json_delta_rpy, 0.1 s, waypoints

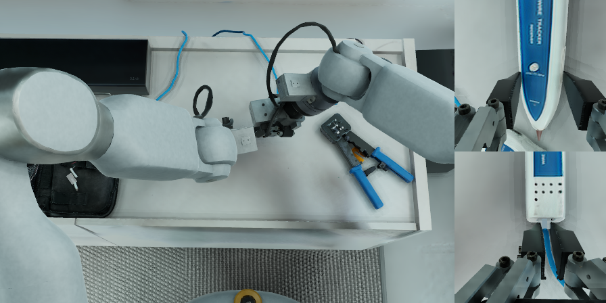R 490 -5 22, -12 50 -86, 98 21 -1, 11. L 460 111 27, 29 9 -95, -93 -21 -30, 41. Camera 156 47 1091, 27 0 -96, 2 -100 0

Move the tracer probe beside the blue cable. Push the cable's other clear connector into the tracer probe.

{"right": {"position": {"x": -0.4, "y": 0.9, "z": -2.6}, "grip": 0.00}, "left": {"position": {"x": 0.2, "y": 0.2, "z": 0.0}, "rotation": {"roll": 0.1, "pitch": -0.1, "yaw": 0.1}, "grip": 0.00}}
